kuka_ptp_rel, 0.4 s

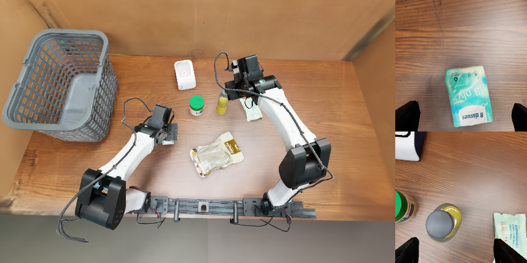R joints 18 102 90 -46 0 -1, 441 -102 207, 52 17 -83, 32 -95 0, 61. L joints -17 79 44 -31 -8 -15, 300 179 94, 44 1 -90, -2 -100 -2, 76. Camera -41 38 943, 37 0 -93, 2 -100 1

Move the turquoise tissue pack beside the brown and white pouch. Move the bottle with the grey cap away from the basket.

R: GRIP(60.1)
L: PTP_REL {A1 0.29, A2 0.77, A3 -0.27, A4 0.88, A5 -0.17, A6 -0.21}
